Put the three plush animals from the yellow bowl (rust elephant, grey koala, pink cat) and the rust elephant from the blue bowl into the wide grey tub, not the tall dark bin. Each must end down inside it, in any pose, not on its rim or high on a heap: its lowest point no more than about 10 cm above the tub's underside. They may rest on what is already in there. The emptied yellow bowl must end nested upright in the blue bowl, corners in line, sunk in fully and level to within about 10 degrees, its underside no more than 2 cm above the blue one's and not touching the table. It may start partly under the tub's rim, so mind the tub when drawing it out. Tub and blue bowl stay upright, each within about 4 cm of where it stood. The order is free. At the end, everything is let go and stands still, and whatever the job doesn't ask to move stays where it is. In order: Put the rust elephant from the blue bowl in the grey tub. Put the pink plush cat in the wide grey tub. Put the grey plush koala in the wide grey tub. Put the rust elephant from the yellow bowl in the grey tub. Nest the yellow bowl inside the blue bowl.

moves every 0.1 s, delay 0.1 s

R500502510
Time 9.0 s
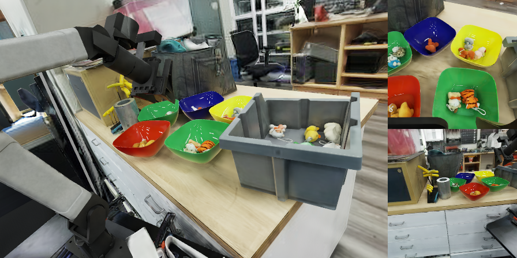C528 R464553399538567564586501449074

R501504520500501500500
R501508532500503500500
R501516540499504501500
R503522541498506501500
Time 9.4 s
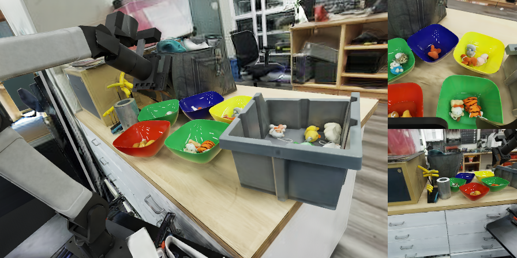C528 R464552405538564566586501449074

R504522540498507501500
R505521540498508501500
R505521540499508500500
R506522540499508500500
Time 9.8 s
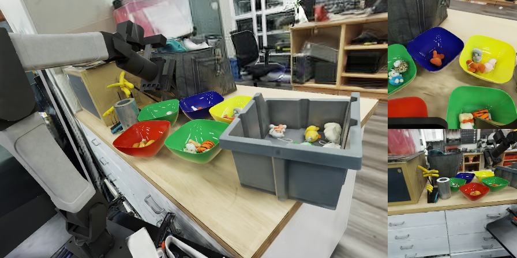C528 R465557420541564565584501446074

R506525539499508500500
R506526539499509500500
R506527539499508500500
R506528539498508501491
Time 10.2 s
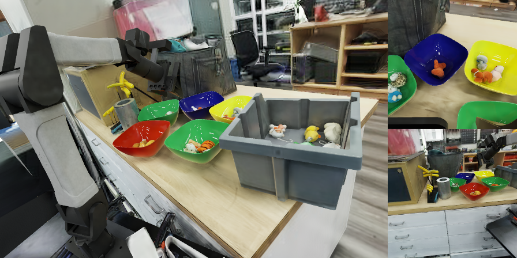C528 R467562434545563564581502441074

R506529539499508501491
R506530539499508500495
R505532538499508500500
R505533538499507500500
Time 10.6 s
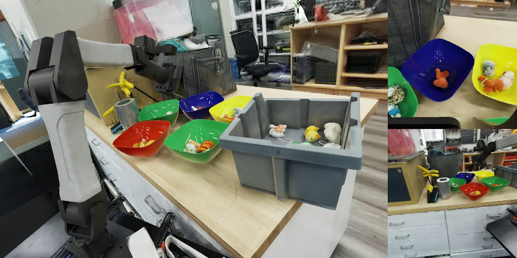C528 R470568447549562562577502436062

R506534537499507500500
R504527524498506500500
R503526522498505500500
R502524522498504500500
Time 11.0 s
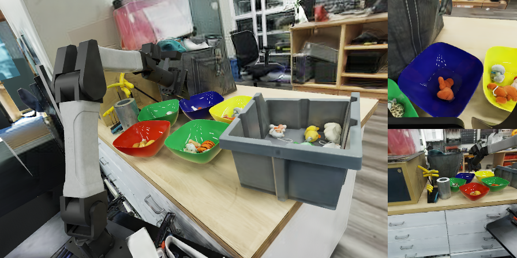C528 R472574457552561560574503433061

R501526523498504500500
R499528514496503501500
R498530510495503501500
R498528510496502501500
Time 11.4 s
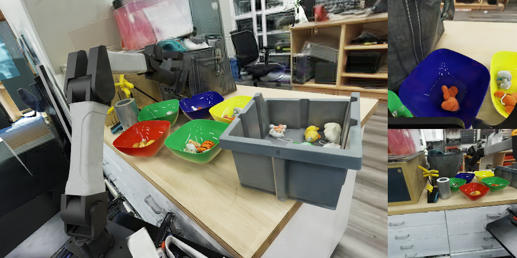C528 R473576464554559560572504431061

R499526511496502501500
R498526509496502501500
R497526508496502501500
R497527507496502501500
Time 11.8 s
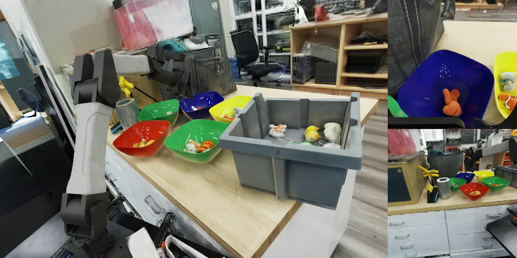C528 R474577467555559559571504430061

R496527508495502501500
R496527507495502501500
R496526505496501501500
R496524501496501501500
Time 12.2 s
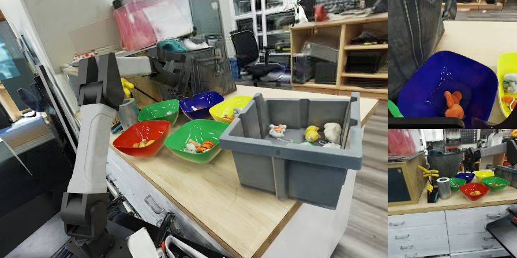C528 R475579470555559559571504429061

R496523500495501501500
R496523500495501501500
R496523500496501501500
R496524500496501501500
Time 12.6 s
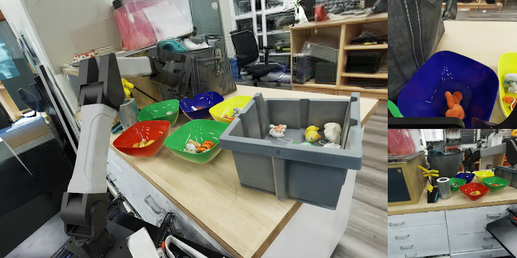C528 R475579470555559559571504429061

R496522499496501501500
R497517499497500500500
R498508499
R500503498
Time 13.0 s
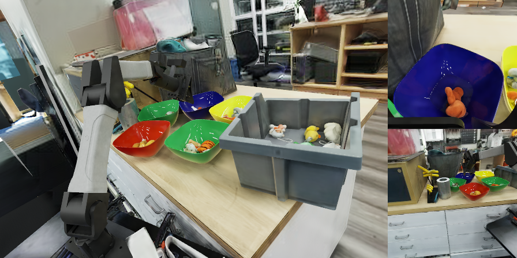C528 R474584471555561557570502429061

R500503498
R500503498
R500501498
hold
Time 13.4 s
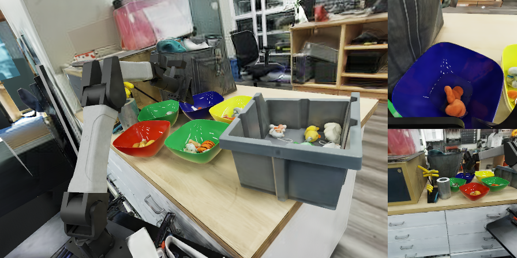C528 R474585470556561556570502429061

R500498500
R500497500
R500497500
R500497500
R500497500
R504500503
R508502507500501501500
R513506512
R518510516
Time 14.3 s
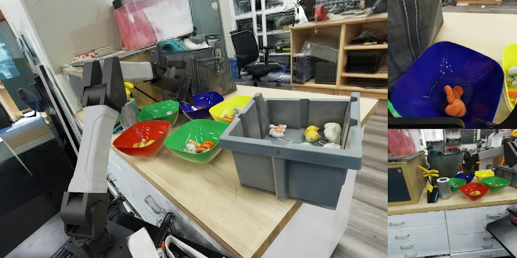C528 R474585471555562556570502429061

R520518517501501501500
R523522517500501502500
R524526516
R523527516501501503500
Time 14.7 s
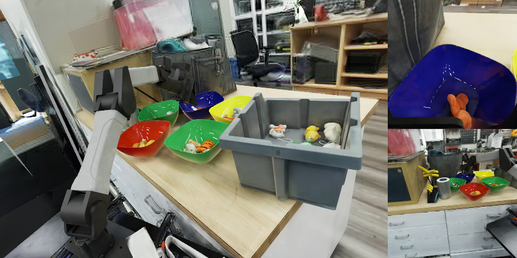C528 R477589476556561556570502428061

R519529514
R515530512
R511529508
R510528506
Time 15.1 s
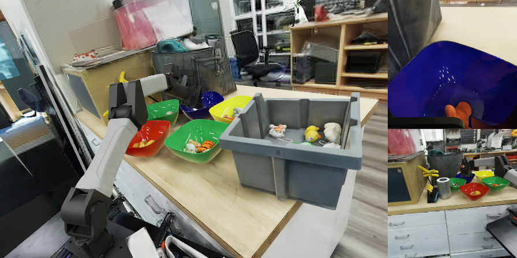C528 R482599481556562555568503427061

R509524505
R509525504
R508523502
R506522501
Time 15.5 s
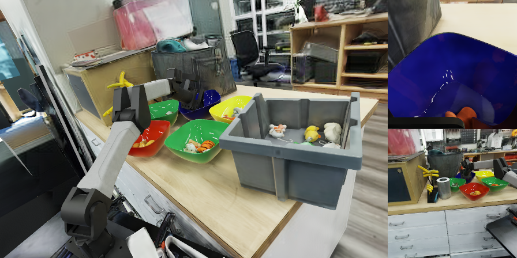C528 R483604483556561556568504427061

R504518500499499502495
R503517499499499502495
R502517499498499502495
R502518498497499503495
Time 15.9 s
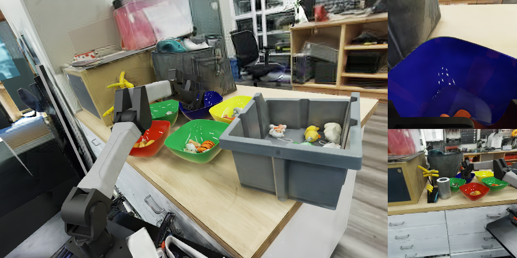C528 R484605484557560557568505427054

R502518497497499503495
R502515498498499502495
R502510499499499502495
R501508499499499501495
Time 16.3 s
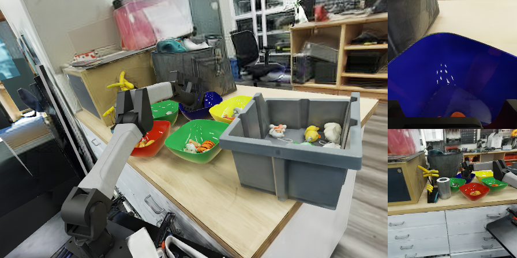C528 R485607483556561555568504427047

R501505500500499501495
R501502500500500500495
R501502500500500500495
R501502499500500500495
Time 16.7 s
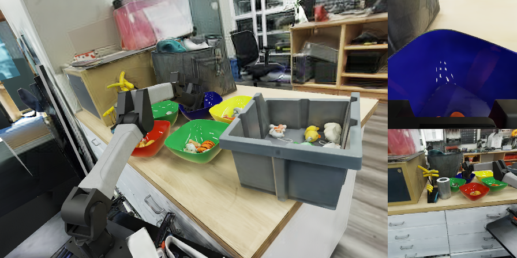C528 R485609483555562556568504427036

R501502499500500500495
R500503499499500500495
R500503498499500500495
R500502498499500500495
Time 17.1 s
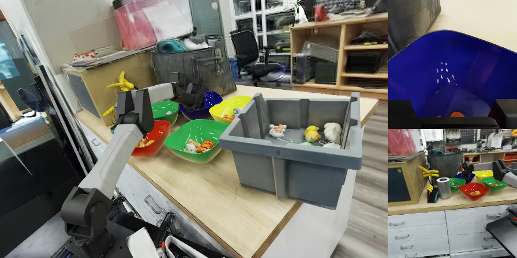C528 R485609484555562557569505428034

R501497499500500500507
R502491501502500499500
R504480503505500498500
R505469504506500497500
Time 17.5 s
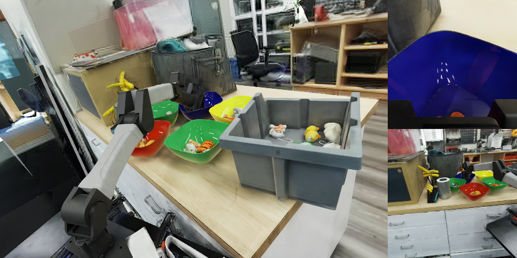C528 R485609484555560557569505428033

R504454503507500497500
R504439503510500496500
R504426502511500496500
R504428503510501496500
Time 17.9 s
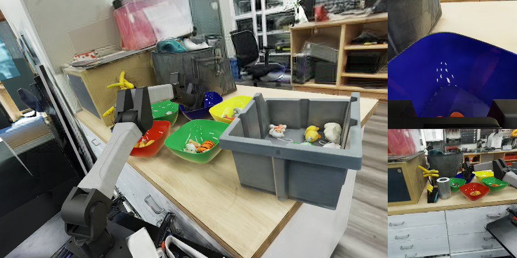C528 R485608484556559558569506428033

R504417504512501495500
R503423505511501496507
R503430504510501496500
R503436505510501496500
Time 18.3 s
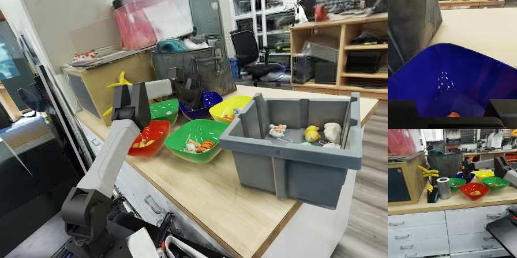C528 R485602484556558559569507428028

R503438506510501496495
R500500500500500500495
R500500500500500500495
R500499501500500500495
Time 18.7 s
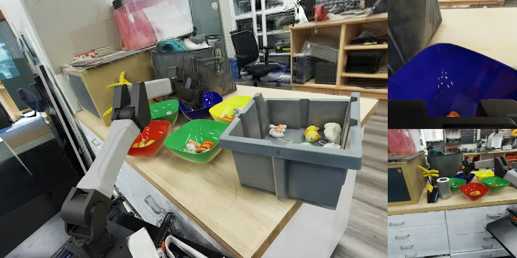C528 R485602483556559558569506428020

R500498501501500500495
R500498501501500500495
R500498501501500500495
R500498501501500500495
